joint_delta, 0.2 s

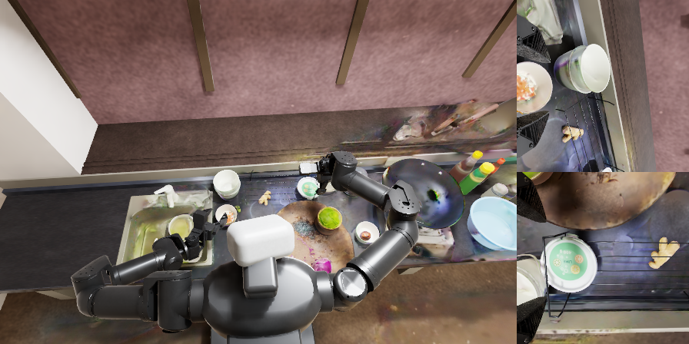R joints 87 -123 -77 -95 -17 33 53, 560 -300 197, 26 12 -96, 97 0 26, 92. L joints -28 77 -69 -133 67 1 37, 438 168 193, 82 -34 -46, -38 -93 0, 63. Camera -147 8 1353, 56 -3 -83, -7 -100 -1

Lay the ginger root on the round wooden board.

R496512502495506499501499 L500500500500500500500499
